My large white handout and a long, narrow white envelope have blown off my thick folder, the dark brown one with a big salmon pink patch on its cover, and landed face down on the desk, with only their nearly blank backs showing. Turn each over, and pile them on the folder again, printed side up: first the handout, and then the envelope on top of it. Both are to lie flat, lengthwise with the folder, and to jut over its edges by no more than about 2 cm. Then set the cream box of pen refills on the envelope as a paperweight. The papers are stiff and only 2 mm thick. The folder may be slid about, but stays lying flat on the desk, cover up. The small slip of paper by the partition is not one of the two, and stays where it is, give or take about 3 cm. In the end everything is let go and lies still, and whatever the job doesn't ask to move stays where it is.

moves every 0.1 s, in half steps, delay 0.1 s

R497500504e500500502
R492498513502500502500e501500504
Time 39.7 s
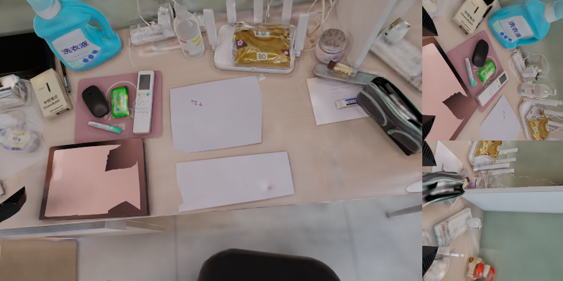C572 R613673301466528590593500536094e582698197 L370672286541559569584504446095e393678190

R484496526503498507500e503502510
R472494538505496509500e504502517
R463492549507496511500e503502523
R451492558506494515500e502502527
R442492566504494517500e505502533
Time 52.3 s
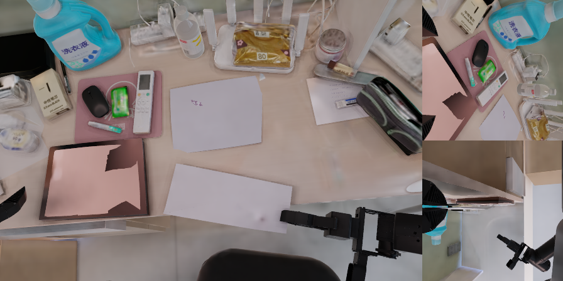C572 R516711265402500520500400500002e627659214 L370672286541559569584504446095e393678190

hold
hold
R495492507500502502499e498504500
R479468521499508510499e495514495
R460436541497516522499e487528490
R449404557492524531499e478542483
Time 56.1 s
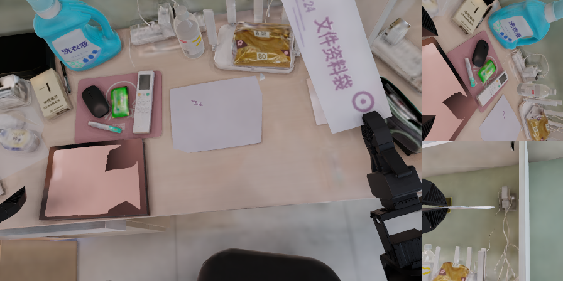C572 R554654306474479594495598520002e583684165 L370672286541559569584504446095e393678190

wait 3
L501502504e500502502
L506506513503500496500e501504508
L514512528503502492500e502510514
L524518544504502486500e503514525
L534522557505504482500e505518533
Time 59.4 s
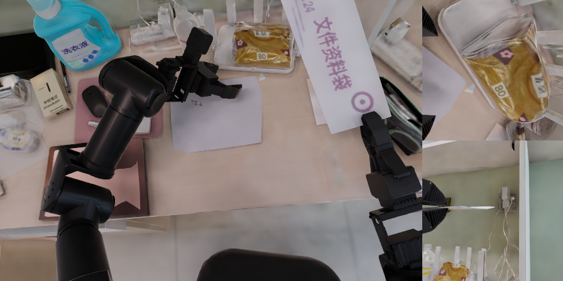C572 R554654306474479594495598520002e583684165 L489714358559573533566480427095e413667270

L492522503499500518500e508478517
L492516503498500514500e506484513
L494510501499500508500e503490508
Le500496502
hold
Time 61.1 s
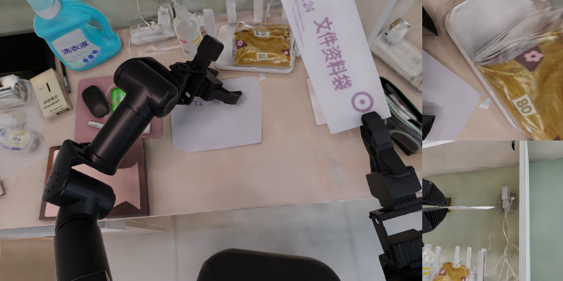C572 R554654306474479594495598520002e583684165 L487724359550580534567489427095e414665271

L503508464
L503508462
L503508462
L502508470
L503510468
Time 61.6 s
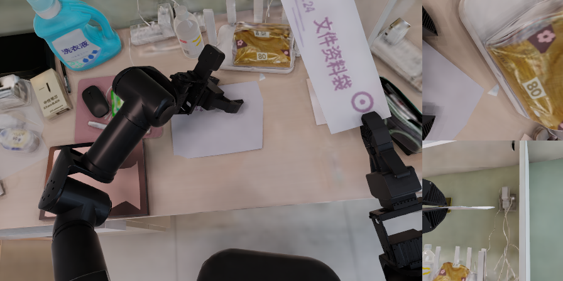C572 R554654306474479594495598520002e583684165 L488724352550580534567489427095e411668268

L501510464
L501508462
L501508462
L503508468
L502510470
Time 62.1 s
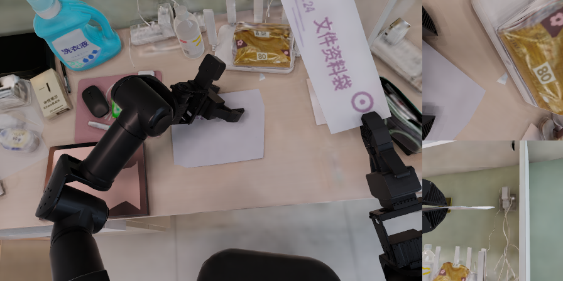C572 R554654306474479594495598520002e583684165 L488724346550580534567489427095e409670265

L502508470
L501508468e485500490
L500508470e485498492
L500510474
L504508474
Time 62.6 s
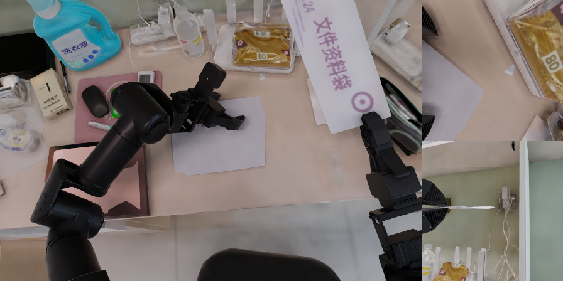C572 R554654306474479594495598520002e583684165 L488724341550580534568489427095e406671262

L503508478
L501510478
L499508480
L499508478
L501508480e488494496
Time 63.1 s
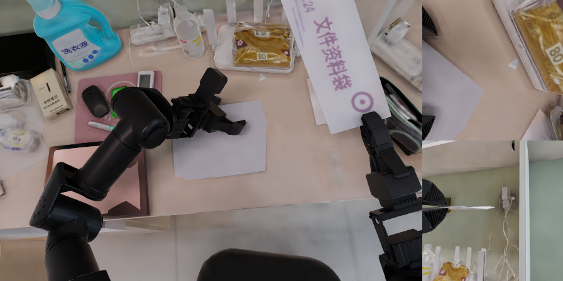C572 R554654306474479594495598520002e583684165 L489724337550580534567489427095e405672260

L501508482e488492498
L500510484
L500510484
L500508484
L501508482
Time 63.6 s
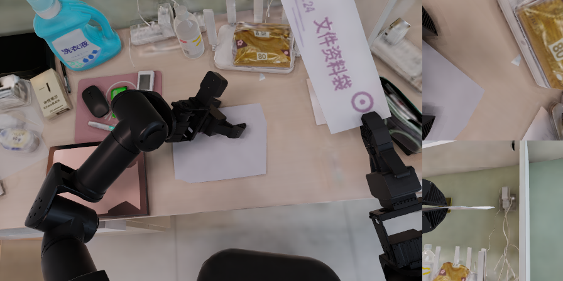C572 R554654306474479594495598520002e583684165 L489724335550580534568489427095e404671260

L501508482
L500508484
L500508484
L500508484
L499510482
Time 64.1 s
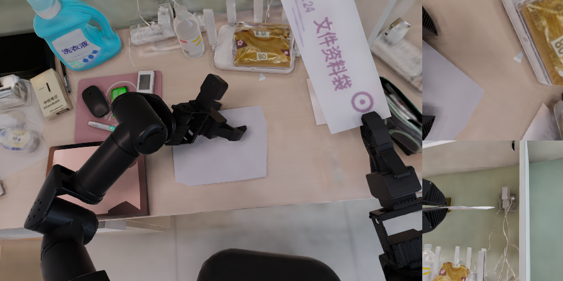C572 R554654306474479594495598520002e583684165 L489724333550580534568489427095e403671259

L498508484e490494497
L500508486e492492499
L500510488
L499508490
L499508490
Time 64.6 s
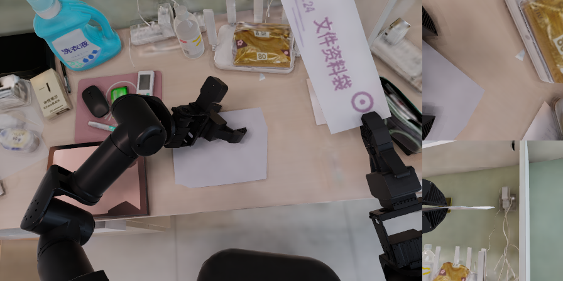C572 R554654306474479594495598520002e583684165 L489724332550580534568488427095e402670258

L499508490
L499508492
L499508492
L501508492
L501508494
L499508494
L499508494
L501508492
L501508492
L499508494
L499508494
L501508494
L505506482
L506508471
L510508461
L509508463
L506508473
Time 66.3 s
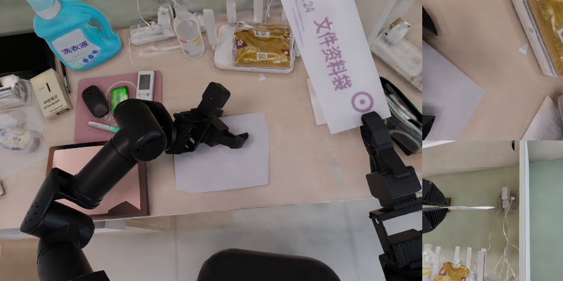C572 R554654306474479594495598520002e583684165 L491724328550580534568489427095e401671257

L504508472
L505508466
L507508463
L507508463
L507508465
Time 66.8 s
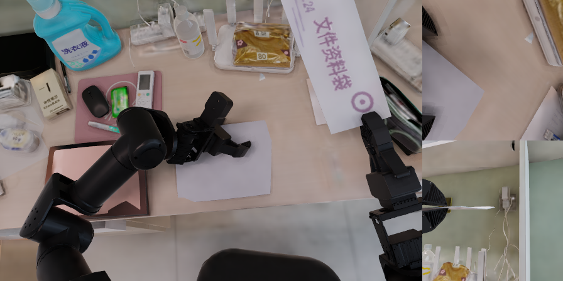C572 R554654306474479594495598520002e583684165 L492724322550580534568489427095e400673254

L505508464
L505508462e490500488
L505508462e490500488
L507506463
L507506465
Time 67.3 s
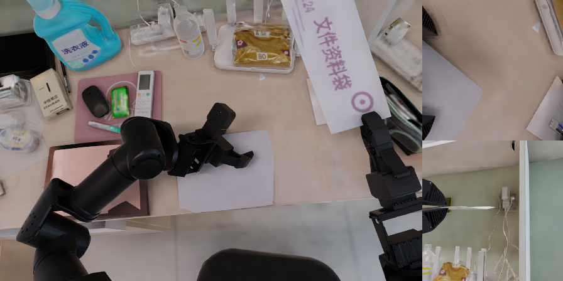C572 R554654306474479594495598520002e583684165 L493724315550580534568489427095e398674251

L507508465
L505508464
L506508460
L505506462
L505506464
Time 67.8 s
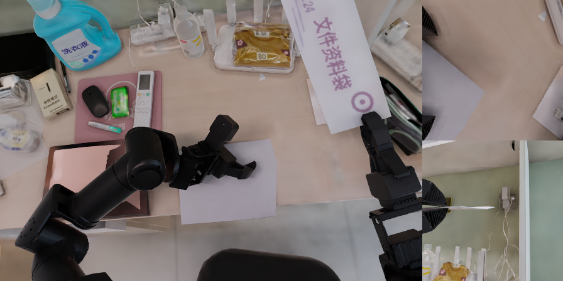C572 R554654306474479594495598520002e583684165 L495724308550580534568489427095e397675249

L503496478
L501484492
L499472504
L500464514
L500472516
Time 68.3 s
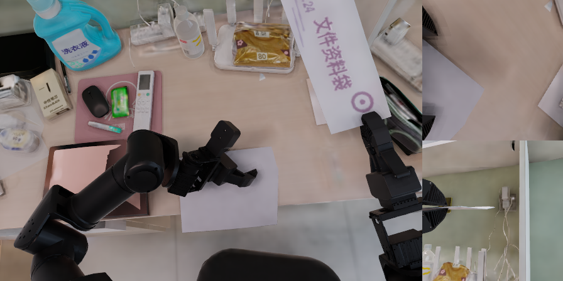C572 R554654306474479594495598520002e583684165 L495722303550581531567487427095e396675247

L497474508508484489489
L494470501513472480489
L492474489512470475476
L492476483510470475481
L490476482510468475472
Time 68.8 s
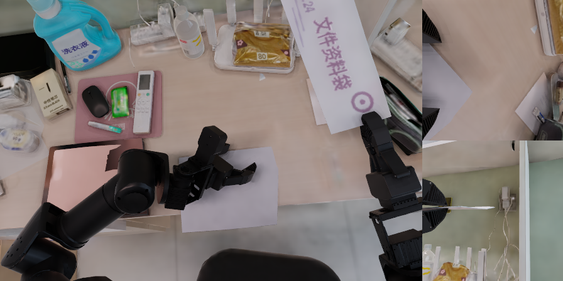C572 R554654306474479594495598520002e583684165 L494716303553571546577482439078e391675237

L491476480508470473480
L489480478506470471472
L487480478506472471480
L494490483502484484487
L497496493501494496495
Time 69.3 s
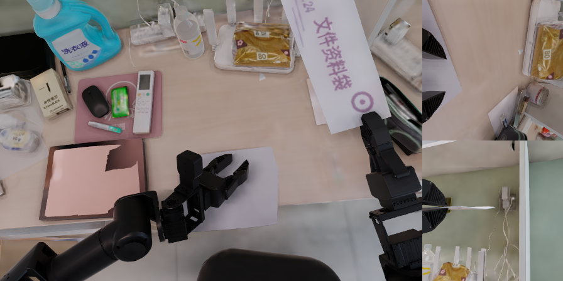C572 R554654306474479594495598520002e583684165 L492712299554555563584467457042e385674218

L499492508
L499492508
L499490508e495494507
L499490508
L499494506
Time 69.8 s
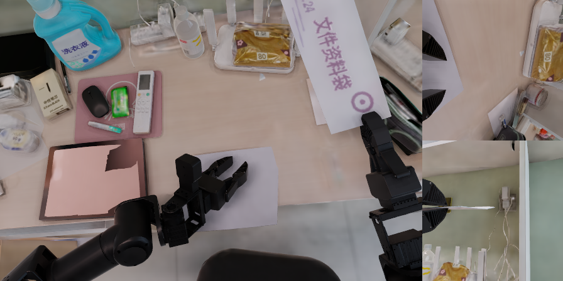C572 R554654306474479594495598520002e583684165 L492711298553555564585466459039e385674216

L499496504
hold
hold
hold
hold
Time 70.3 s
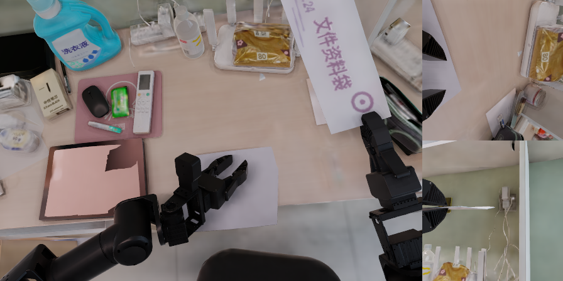C572 R554654306474479594495598520002e583684165 L491711299553554565585466459039e384673216

hold
L495500489499496492490
L491498479498492486490
L488502470496492485487
L488500470496492485491
L488500470496490483495
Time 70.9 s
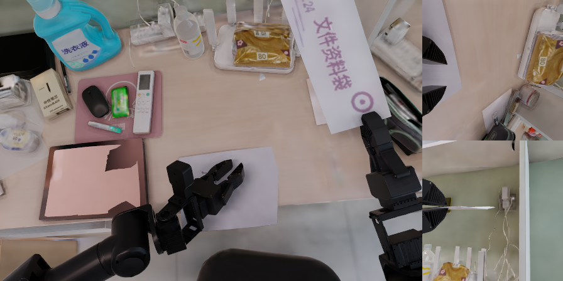C572 R554654306474479594495598520002e583684165 L490710295555550567583458463027e382670211

L490500470496490483500
L488502468496492485500
L488500470498492486500
L488502470498490484500
L490502470496490483500
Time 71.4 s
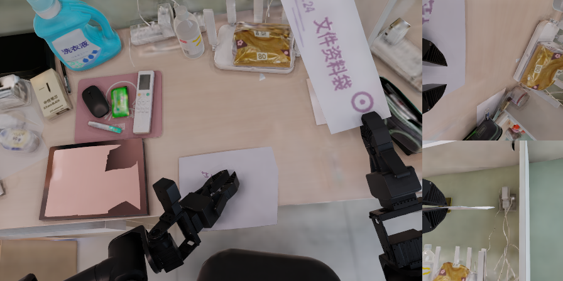C572 R554654306474479594495598520002e583684165 L487708289556542571579445471024e380665203

L488506470494492485500
L488504470496492483500
L486506470496492483500
L486508470496492485500
L488506470496492485500
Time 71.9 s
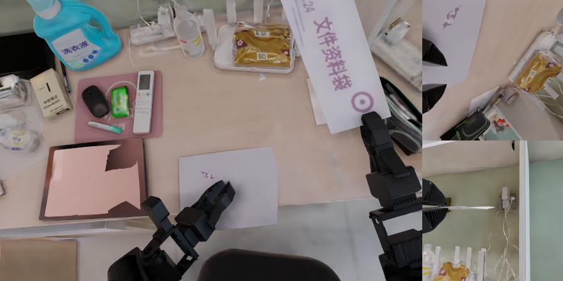C572 R554654306474479594495598520002e583684165 L484707283556535575571433478024e379662196

L488506470496490485500
L488506470496490483500
L488504470496492483500
L488506470496492485500
L488506472496492483500
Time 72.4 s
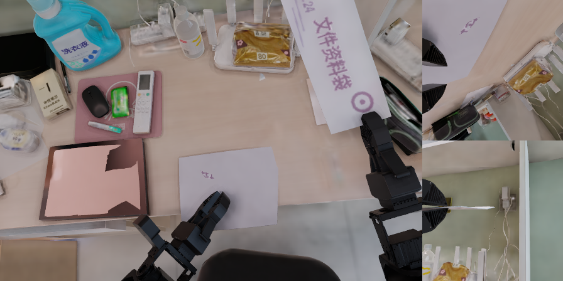C572 R554654306474479594495598520002e583684165 L481707276555528579562423484024e380660190

L488506470496492483500
L486508470496492483500
L488508470496492483500
L488508472496492485500
L488508472496492483500
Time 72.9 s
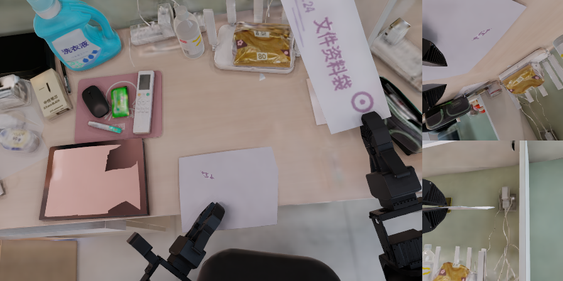C572 R554654306474479594495598520002e583684165 L478707270553521582550414489024e382659184

L488508470496492483500
L488510470496492483500
L488508472496492483500
L488510472496492485500
L490510472498492484500
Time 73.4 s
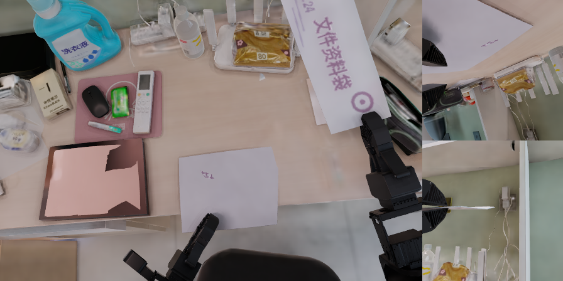C572 R554654306474479594495598520002e583684165 L475707264550514586536407494024e384658178

L490512472498492484500
L488514472496492483500
L490516472496492483500
L490516474498492484500
L491518477498492484500
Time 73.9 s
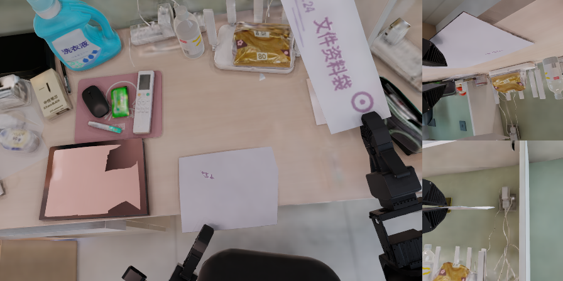C572 R554654306474479594495598520002e583684165 L472710257545507589521402497024e387658174

L491522479498494484500
L493524481498494484500
L496526485498494484500
L499528490498494484500
L499528494498494484500
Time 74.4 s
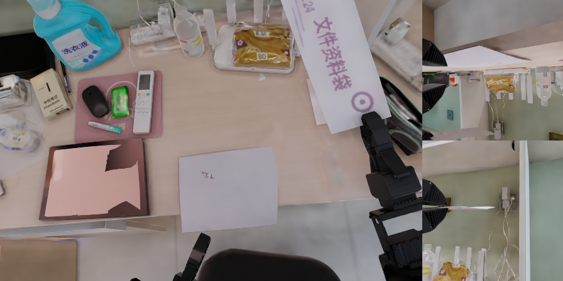C572 R554654306474479594495598520002e583684165 L470715253540502592506400499024e391660171

L500528498499496490500
L502530500
L507518511
L511506522
L512500528
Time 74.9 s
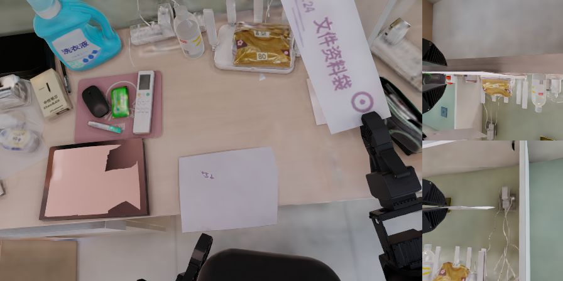C572 R554654306474479594495598520002e583684165 L470721254538500593500400500024e395665170

L514498528
L512496528
L511496524
L506496513500500500475
L503496505500500500475
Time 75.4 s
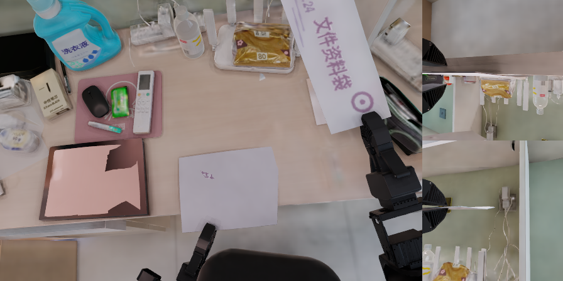C572 R554654306474479594495598520002e583684165 L473721260538500593500400500021e396668171

L502498500500500500483
hold
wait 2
L500488502
L499476506
L497468508
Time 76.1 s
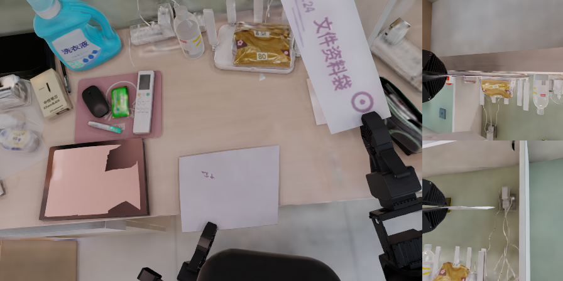C572 R554654306474479594495598520002e583684165 L473719260538501593500400501002e396667171

L497470508
L495470505
L495470507
L497470508
L497474506
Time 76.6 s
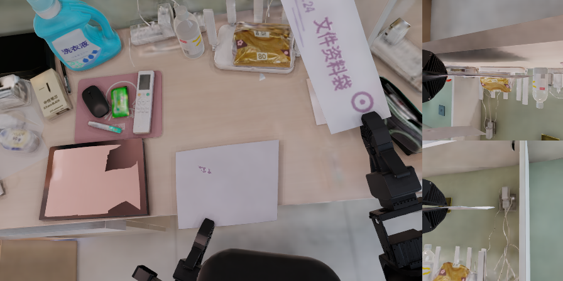C572 R554654306474479594495598520002e583684165 L473712262538501593500400501002e393664172

L498486502
hold
hold
hold
L472470542507490505498e497502504
L406392620522468513498e494504511
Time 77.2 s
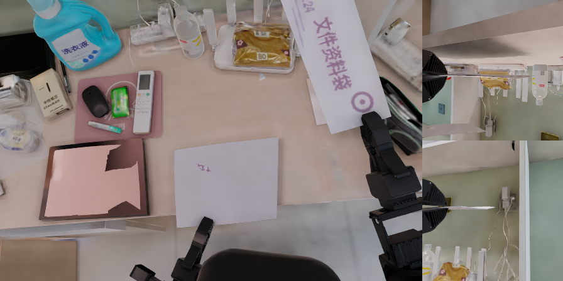C572 R554654306474479594495598520002e583684165 L471709264537501593501400500002e392663172

L350314662534448515498e492506515
L365320622531454508498e494506513
L436408549514478500498e497504506
L486478510
hold
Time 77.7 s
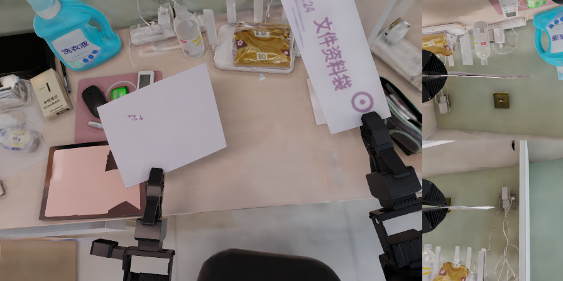C572 R554654306474479594495598520002e583684165 L447680288509486599511402485002e391664174

hold
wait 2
L500500500506494545498
L500500500509486592498
L496510499510482613498
L496512499509482619498
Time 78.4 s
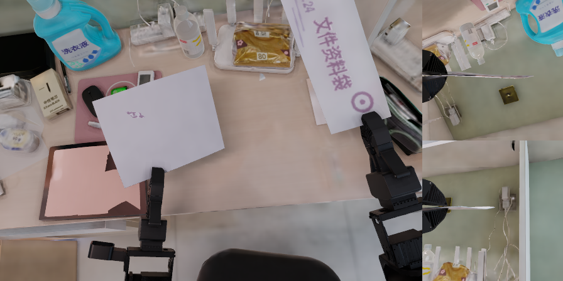C572 R554654306474479594495598520002e583684165 L448678288510485598548414482002e393665172

L492514501509480619498
L490510503510480615498
L490508503508482610498
L490502501509482608498
L492500501511482609498
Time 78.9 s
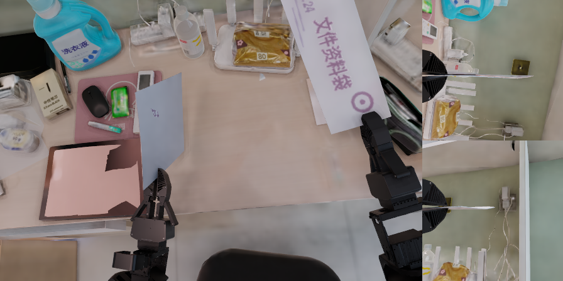C572 R554654306474479594495598520002e583684165 L449680288510485598600501490002e397662165

L492500501511482607498
L492498501509482606498
L494498501509482606498
L496498499509482606498
L496500499509482604498
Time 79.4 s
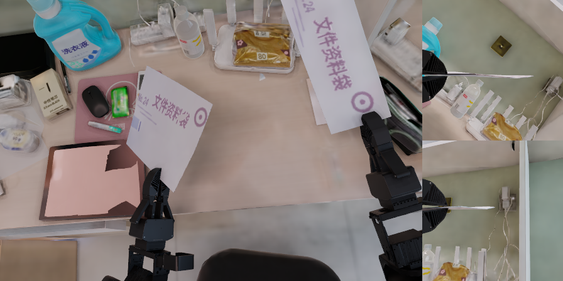C572 R554654306474479594495598520002e583684165 L448680288510485598551586508002e399657160

L496500499506490557498
L498502500500496514498
L498506500e509502495
hold
hold
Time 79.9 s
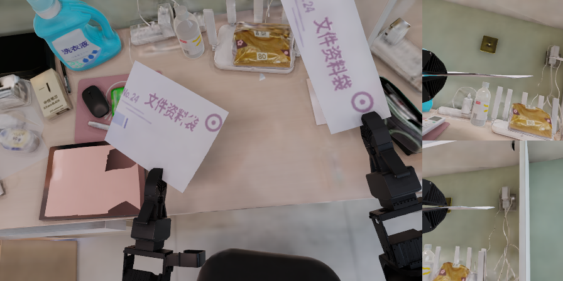C572 R554654306474479594495598520002e583684165 L448680288509485598518598513002e403658158

L482516499495492503498e511502492
L438544497482472514498e536502475
L383576481467450521498e569500455
L345588452459434520498e591496446
L337584422459428518498e598494451
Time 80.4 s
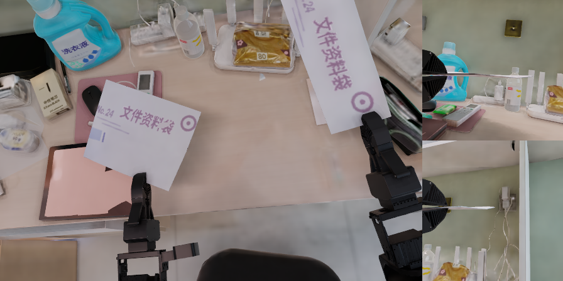C572 R554654306474479594495598520002e583684165 L431690286485501599505600500002e411658153

L363564410464436513498e588494464
L415538429477458505498e560494478
L466514467492482501498e526496490
L493504491
L498504498
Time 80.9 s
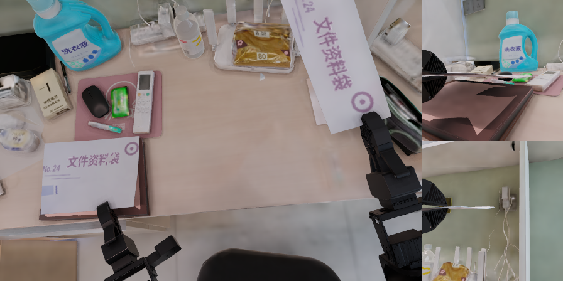C572 R554654306474479594495598520002e583684165 L407700271450518584501598480002e426657146

L498504498
hold
hold
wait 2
L500510500
L502518498
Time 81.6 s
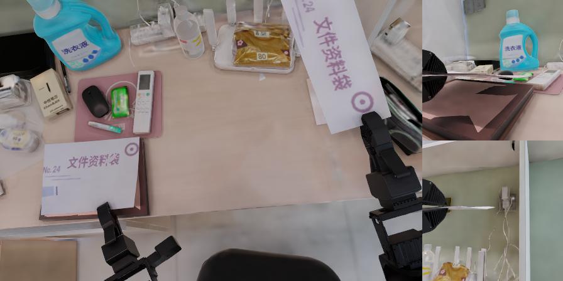C572 R554654306474479594495598520002e583684165 L407701271449518584501598480002e426658146

L502524498e471516516
L504526499e463518519
L506524501484500500514
L504522499468500499509
L502514498466500497517e476506513
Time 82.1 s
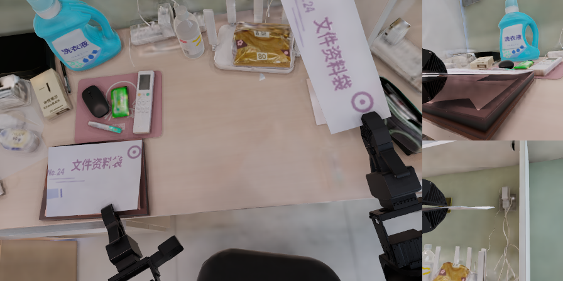C572 R554654306474479594495598520002e583684165 L407707270448525582501596471007e422660149

L502510500470500498511e474506514
L503506492482502497511
L505502482490502499506
L503502482494500499500
L502502484
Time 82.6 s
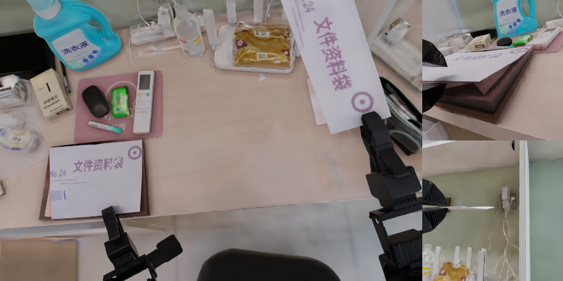C572 R554654306474479594495598520002e583684165 L407710268449541576502589454023e418659150

L503502480e484482498
L503502478e482478497
L504502484
L492494487498500498540
L483486490498500500540
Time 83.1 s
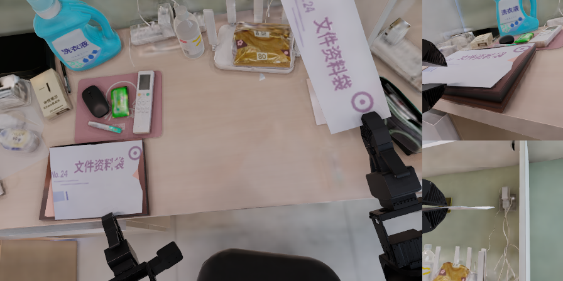C572 R554654306474479594495598520002e583684165 L407710264449541575502588453028e415655149

L477480493500500500540
L477484493500500500540
L477482493500502500532
L484488496500502500521
L494492497500500500509
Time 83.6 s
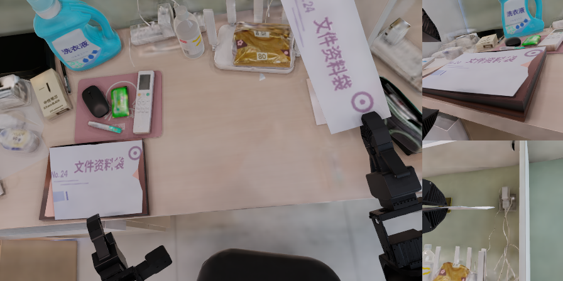C572 R554654306474479594495598520002e583684165 L402706262449541576502588453088e409648149

hold
hold
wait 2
R498500502500498502498e503502505
R487502508501496506498e500510514
R471504518500492512498e496522528
